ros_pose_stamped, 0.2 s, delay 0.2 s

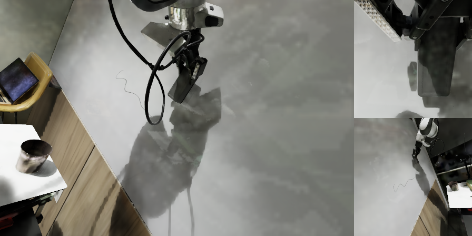R 621 -116 493, 74 0 -67, -1 -100 0, 49. Camera 146 -447 510, 84 49 -25, 54 -65 53
pose: {position: {x: 0.6205, y: -0.1155, z: 0.4933}, orientation: {x: 0.915, y: -0.004, z: 0.403, w: 0.000}}
gripper: {position: 0.0492}

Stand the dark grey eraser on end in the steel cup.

pose: {position: {x: 0.6118, y: -0.1200, z: 0.4732}, orientation: {x: 0.925, y: 0.022, z: 0.380, w: 0.006}}
gripper: {position: 0.0087}
